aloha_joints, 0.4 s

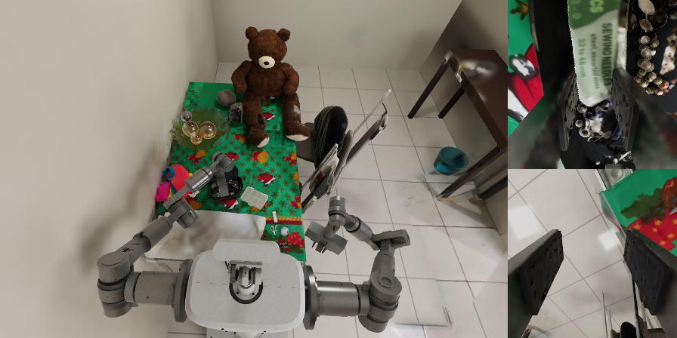R joints 152 -61 -128 -123 86 133 -69, 277 -319 147, 1 0 -100, 50 87 0, 44. L joints -141 -102 137 -43 -32 91 -148, 606 178 27, -8 -3 -100, 95 31 -9, 22. Camera -150 -16 1395, 57 2 -82, 5 -100 2
[-2.455, -1.785, 2.387, -0.747, -0.563, 1.590, -2.582, 0.24, 2.655, -1.066, -2.238, -2.139, 1.503, 2.326, -1.205, 0.47]

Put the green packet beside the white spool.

[-2.465, -1.769, 2.386, -0.822, -0.574, 1.648, -2.604, 0.21, 2.658, -1.068, -2.237, -2.139, 1.501, 2.324, -1.207, 0.47]
